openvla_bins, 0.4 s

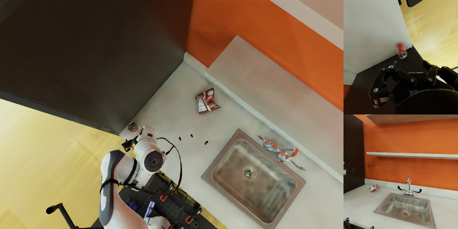R -174 108 1009, -34 -14 93, -88 41 -26, 88. Camera 1233, 1 -18 -98

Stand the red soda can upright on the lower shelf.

119 119 158 146 127 97 255
